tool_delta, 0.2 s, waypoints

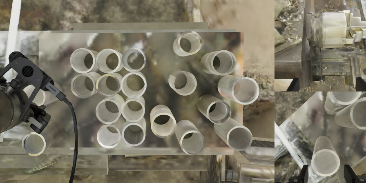R -239 820 -72, 0 100 0, 77 0 -64, 60. L -1132 567 -336, 0 88 48, 100 0 0, 88. Camera 1008, -2 100 -7, 100 2 0

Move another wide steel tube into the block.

R500500504500500500500
